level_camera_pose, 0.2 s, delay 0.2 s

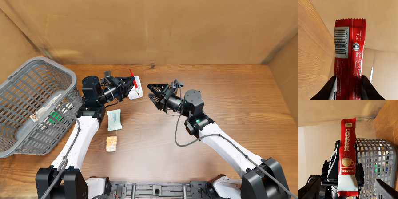R 3 558 336, -86 6 52, 0 99 -12, 61. L -79 562 390, 74 18 65, 9 -98 17, 25. Camera 858, -1 88 47, 100 1 0
R501639334414506552500599488061 L480641348574518565509402517025

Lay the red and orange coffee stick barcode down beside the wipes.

R497639335415506552500599489060 L480641348574519565509402518022
